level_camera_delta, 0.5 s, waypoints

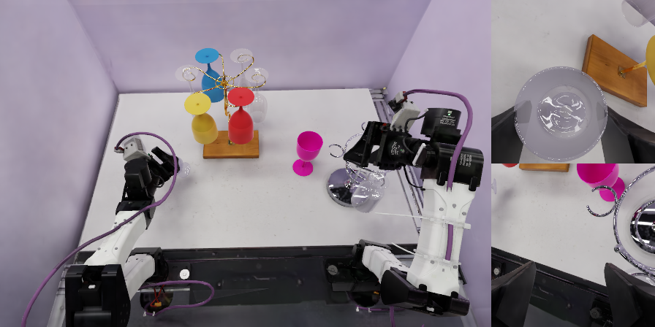R 268 614 407, -45 61 66, 88 43 20, 72. L -272 811 518, -1 35 94, 84 -51 20, 67. Camera 954, -2 84 53, 100 2 0

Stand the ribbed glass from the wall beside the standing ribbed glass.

R542514483500487472501 L380514521480489549459
